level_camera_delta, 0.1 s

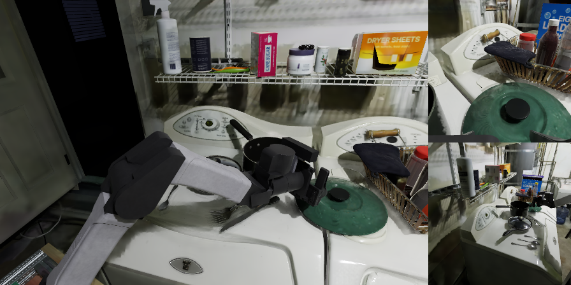R 257 448 502, 85 22 48, 50 -3 -86, 74. Camera 542, -2 50 86, 100 5 0

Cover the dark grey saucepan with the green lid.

R534515492499508501500
